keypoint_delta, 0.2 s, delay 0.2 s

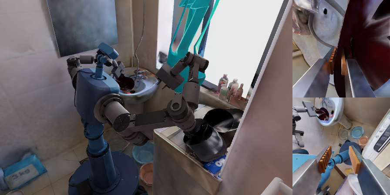R 89 532 907, -35 79 51, 76 55 -34, 31. L -233 811 1562, 29 87 41, -44 50 -75, 8. Camera 1640, 0 56 83, 100 0 0

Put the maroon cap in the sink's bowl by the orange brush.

R500500500504503499497498502 L509556522504496505497504493
